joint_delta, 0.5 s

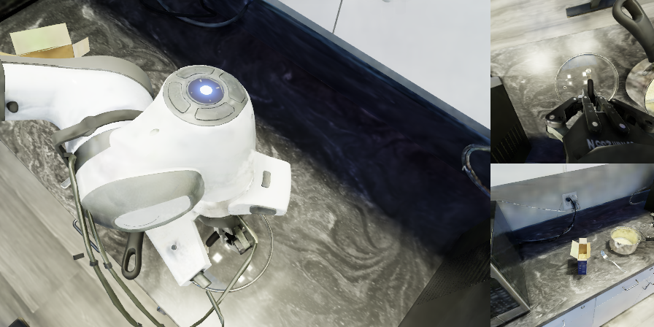R joints -6 42 -18 -87 12 126 -15, 660 -254 114, -3 -3 -100, 23 97 -3, 14. Camera 534 -402 722, 36 29 -89, 65 -76 1

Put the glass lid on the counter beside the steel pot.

R474551529502526561469487
